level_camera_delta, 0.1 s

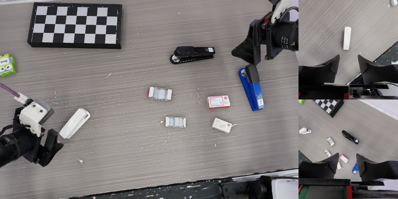R 247 510 289, -59 64 49, 73 16 66, 63. L -254 621 69, 41 77 49, 82 -9 -56, 68. Camera 733, 2 96 27, 100 -2 0

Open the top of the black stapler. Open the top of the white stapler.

R483529522503456477498 L495525510498516514500
